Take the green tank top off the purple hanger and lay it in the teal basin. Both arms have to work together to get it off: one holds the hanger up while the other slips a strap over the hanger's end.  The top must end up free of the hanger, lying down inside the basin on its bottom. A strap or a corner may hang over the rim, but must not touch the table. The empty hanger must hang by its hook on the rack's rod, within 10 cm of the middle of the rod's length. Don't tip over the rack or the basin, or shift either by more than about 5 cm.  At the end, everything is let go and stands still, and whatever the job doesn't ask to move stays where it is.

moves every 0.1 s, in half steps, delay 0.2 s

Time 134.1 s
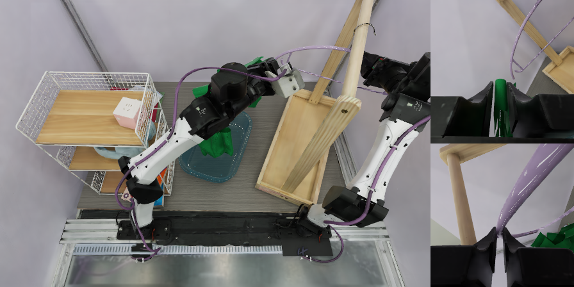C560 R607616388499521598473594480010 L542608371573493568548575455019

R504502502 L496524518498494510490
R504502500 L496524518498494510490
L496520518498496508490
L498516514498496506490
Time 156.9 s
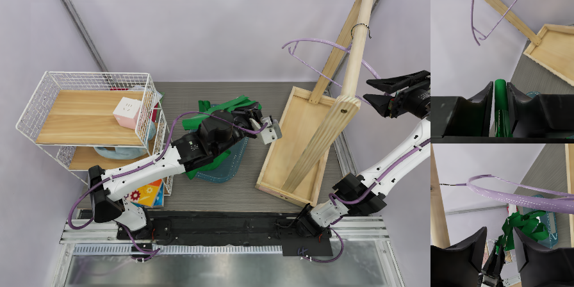C560 R607623363470532590524594475043 L535637358577504564538578449019

L498508500
L500508500
L500508500
L500508500
L500508500
L500508500
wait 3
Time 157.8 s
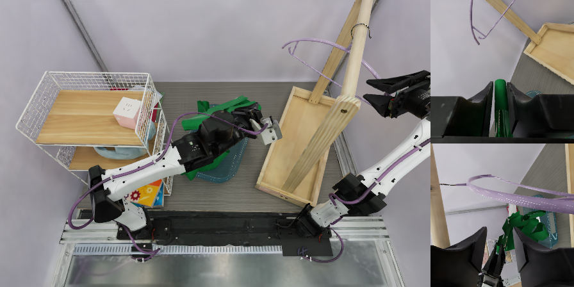C560 R607623363470532590524594475043 L535638358577505564537578449019

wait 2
L496506498500502502490
L492510496500504502490
L482522490502508504490
L470522486504512502490
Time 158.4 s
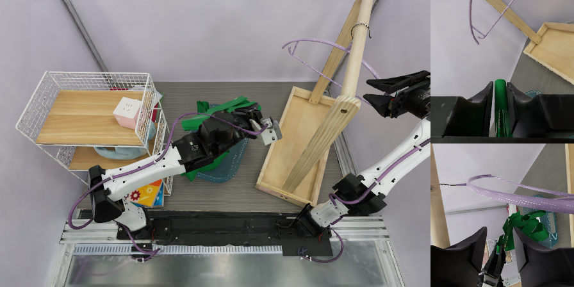C560 R607623363470532590524594475043 L535640358577506564536578449019

L462516481506518498490
L460504477506520494490
L460498485508520492490
L462502487508520492490
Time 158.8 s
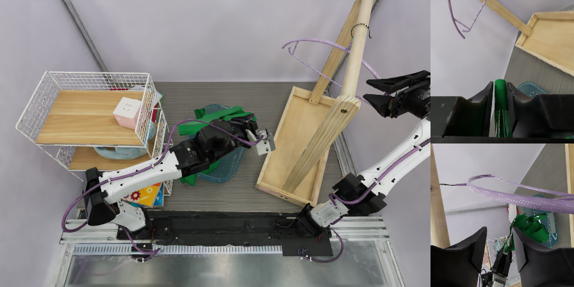C560 R607623363470532590524594475043 L531650355580512559528580447019

L466514488506518496490
L470524488506518498490
L474528488502518500490
L478532488500518500490
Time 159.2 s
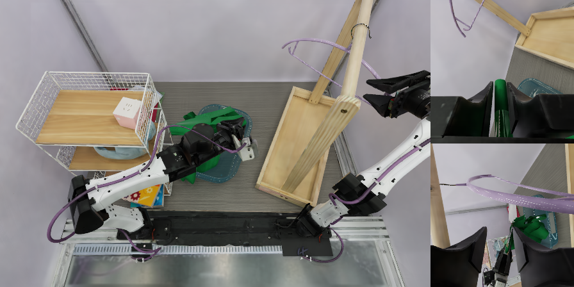C560 R607623363470532590524594475043 L524652354583509555525582449019

L484528488498516500490
L488520488498514498490
L486508494502510496490
L484498498502508494490
